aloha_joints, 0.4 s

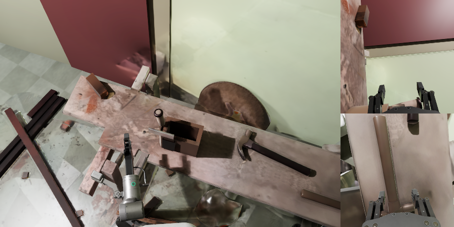R joints 34 107 -69 -52 46 -37 70, 221 -697 111, 36 23 -91, 86 -45 23, 50. L joints 5 20 34 -125 -86 -44 25, 475 143 168, 100 9 2, -1 -1 100, 61. Camera 48 10 1171, 47 -3 -88, -4 -100 1
[0.084, 0.355, 0.590, -2.181, -1.503, -0.765, 0.432, 0.85, 0.591, 1.862, -1.209, -0.912, 0.810, -0.641, 1.219, 0.70]

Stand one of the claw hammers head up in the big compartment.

[0.084, 0.355, 0.590, -2.181, -1.503, -0.765, 0.432, 0.85, 0.435, 1.799, -1.097, -0.767, 0.725, -0.711, 1.220, 0.70]
